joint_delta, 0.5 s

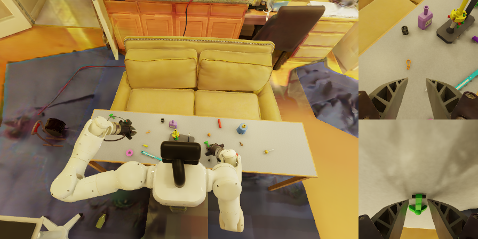R joints 56 75 -75 -125 164 -41 -50, 340 -197 226, 56 33 -76, -51 86 -1, 26. L joints -10 18 17 -115 -41 31 -56, 345 320 394, 34 -45 -83, -80 -60 0, 27. Camera -164 -8 1500, 49 3 -87, 6 -100 0

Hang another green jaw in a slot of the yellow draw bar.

R521533505514453514462496 L500500500500500500500501
